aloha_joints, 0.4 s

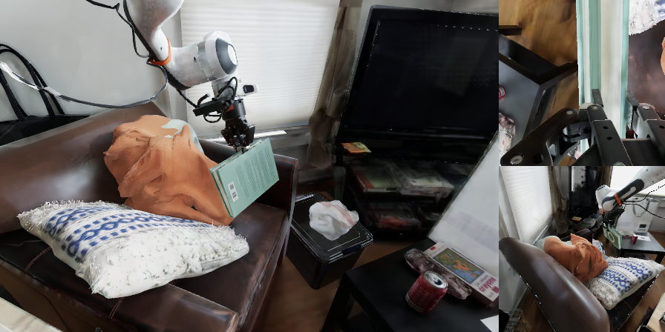R joints -12 44 9 -86 -30 117 34, 659 -140 513, -17 -35 -92, 34 86 -38, 24. Camera 35 -389 861, 81 29 -50, 37 -93 5
[-0.212, 0.768, 0.158, -1.509, -0.531, 2.042, 0.589, 0.28]

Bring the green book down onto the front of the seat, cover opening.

[-0.243, 0.910, 0.165, -1.461, -0.661, 2.235, 0.429, 0.00]
